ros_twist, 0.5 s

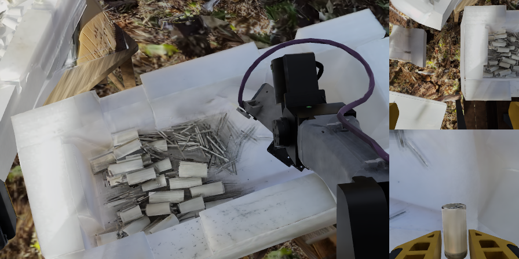R 339 -279 97, 27 -36 -89, 45 -78 45, 20. L 279 193 378, 47 -1 -88, 0 -100 2, 93. Camera 67 8 887, 40 -14 -91, -33 -94 0

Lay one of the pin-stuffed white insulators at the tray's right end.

right_twist: {linear: {x: -0.010, y: -0.098, z: -0.022}, angular: {x: -0.06, y: -0.04, z: -0.44}}
right_gripper: {position: 0.016}
left_twist: {linear: {x: 0.000, y: 0.000, z: 0.000}, angular: {x: 0.00, y: 0.00, z: 0.00}}
left_gripper: {position: 0.093}
